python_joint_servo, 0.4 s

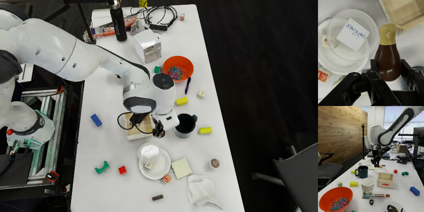R joints 1 23 -7 -115 -8 137 23, 590 -84 120, -5 -15 -99, 37 92 -15, 41. Camera 565 -399 999, 3 45 -89, 100 -8 -1
arm.servo_j([0.018, 0.409, -0.122, -2.015, -0.138, 2.391, 0.410])
arm.gripper.move(0.041)

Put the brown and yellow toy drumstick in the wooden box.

arm.servo_j([0.089, 0.244, -0.091, -2.274, -0.336, 2.523, 0.289])
arm.gripper.move(0.000)
